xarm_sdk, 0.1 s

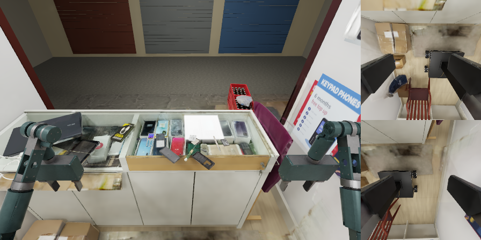R 469 -431 95, -2 -2 -100, -1 -100 2, 80. L 469 430 91, -2 2 -100, 2 -100 -2, 80. Base. Camera 103 -2 691, 80 1 -60, 0 -100 0
right.set_servo_cartesian([468.6, -430.7, 94.7, 178.8, 0.9, -0.5])
right.set_gripper_position(850)
left.set_servo_cartesian([469.4, 430.4, 91.3, -179.0, 1.2, 1.0])
left.set_gripper_position(849)
base.move(0.0, 0.0, 0.0)

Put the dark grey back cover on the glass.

right.set_servo_cartesian([469.2, -430.0, 101.7, 178.9, 0.8, -0.4])
left.set_servo_cartesian([469.7, 431.0, 98.4, -179.0, 1.2, 1.1])
